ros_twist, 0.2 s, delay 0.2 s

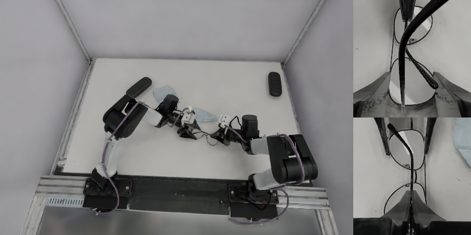R 251 -145 40, 33 86 -39, 93 -35 1, 2. L 272 -72 18, -32 -91 -25, -94 34 -1, 50. Camera -182 -12 960, 49 4 -87, 5 -100 -2

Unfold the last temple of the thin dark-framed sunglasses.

right_twist: {linear: {x: -0.003, y: -0.006, z: 0.012}, angular: {x: 0.30, y: -0.13, z: 0.01}}
right_gripper: {position: 0.000}
left_twist: {linear: {x: 0.000, y: 0.000, z: 0.000}, angular: {x: 0.00, y: 0.00, z: 0.00}}
left_gripper: {position: 0.007}
